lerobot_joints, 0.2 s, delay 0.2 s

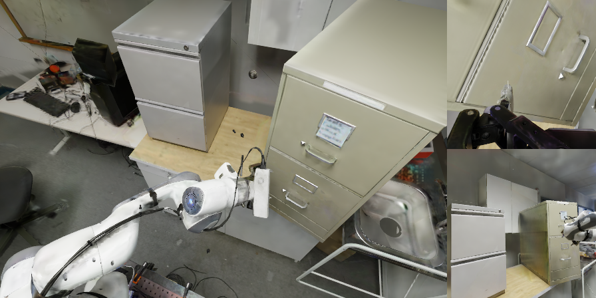R joints -51 -21 20 -129 16 166 -136, 542 -326 405, 71 -44 -55, -69 -26 -68, 82. Camera 96 -345 1110, 58 25 -77, 40 -92 0
{"j1.pos": -51.4, "j2.pos": -21.1, "j3.pos": 20.2, "j4.pos": -129.4, "j5.pos": 15.6, "j6.pos": 166.1, "j7.pos": -135.6, "grip.pos": 100}

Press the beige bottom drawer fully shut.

{"j1.pos": -51.4, "j2.pos": -21.1, "j3.pos": 20.2, "j4.pos": -129.5, "j5.pos": 15.8, "j6.pos": 166.0, "j7.pos": -135.8, "grip.pos": 99}
